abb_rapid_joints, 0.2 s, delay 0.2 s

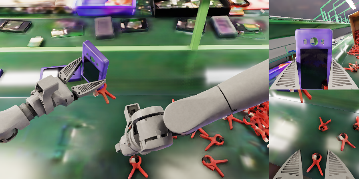R joints 23 -33 -123 -137 150 7 -62, 404 8 99, 37 13 -92, 28 -96 -3, 86. L joints 15 76 110 -98 -55 -42 -3, 626 146 249, 71 -71 0, -68 -68 -29, 109. Camera 28 4 813, 67 -1 -75, -2 -100 0
T_ROB_R: MoveAbsJ [23.0,-33.1,-123.2,-137.3,150.4,6.8,-62.4], vmax, fine, tool0;
T_ROB_R: g_MoveTo 86.3;
T_ROB_L: MoveAbsJ [15.4,76.4,110.0,-98.2,-55.0,-42.2,-3.3], vmax, fine, tool0;
T_ROB_L: g_MoveTo 109.5;

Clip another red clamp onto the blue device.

T_ROB_R: MoveAbsJ [24.5,-27.9,-126.7,-139.0,155.0,16.0,-62.1], vmax, fine, tool0;
T_ROB_R: g_MoveTo 88.2;
T_ROB_L: g_MoveTo 69.9;
